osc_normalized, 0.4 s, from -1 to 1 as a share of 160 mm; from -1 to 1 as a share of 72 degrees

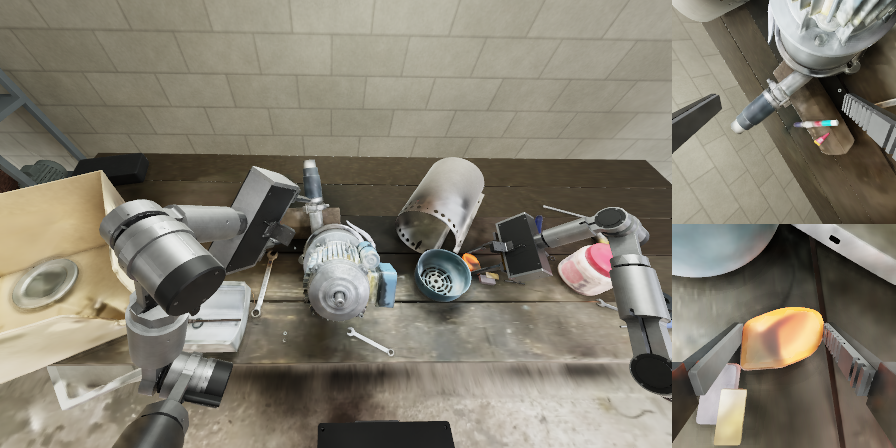R 555 -216 26, 14 49 -86, 99 -12 9, 59. L 522 282 276, 58 -33 -74, -55 52 -66, 92. Camera 204 208 701, 59 -2 -81, -1 -100 2

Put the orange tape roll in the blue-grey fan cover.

[-0.016, 0.005, 0.063, -0.001, 0.000, 0.001, 0.62, 0.000, 0.000, 0.000, 0.000, 0.000, 0.000, -0.99]
